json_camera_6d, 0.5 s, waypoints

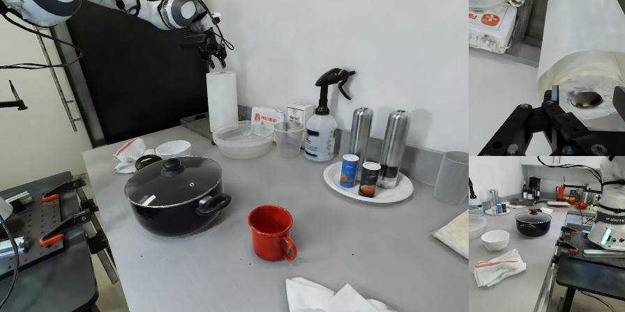R -72 -403 1048, 33 63 70, -82 -19 55, 59. Camera 409, -9 -90 -44
{"arm": {"position": [-0.072, -0.403, 1.048], "rotation": [-0.476, 0.751, -0.457, -0.817, -0.185, 0.546], "gripper": 0.059}}

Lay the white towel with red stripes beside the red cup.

{"arm": {"position": [-0.209, -0.342, 0.987], "rotation": [-0.443, 0.679, -0.585, -0.827, -0.057, 0.560], "gripper": 0.069}}
